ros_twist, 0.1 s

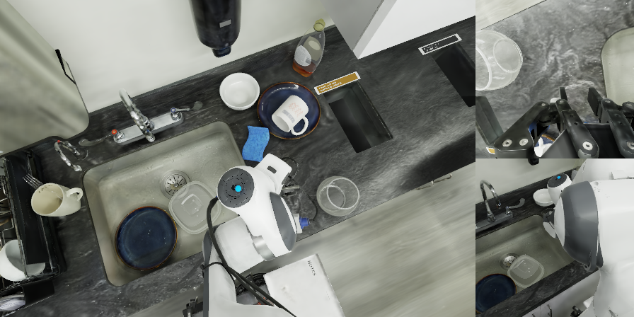R 434 -262 104, -1 -36 -93, 25 90 -35, 35. Camera 359 -116 884, 26 -10 -96, -36 -93 0

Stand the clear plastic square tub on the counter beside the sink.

twist: {linear: {x: 0.032, y: 0.098, z: -0.031}, angular: {x: 0.07, y: -0.01, z: 0.07}}
gripper: {position: 0.035}
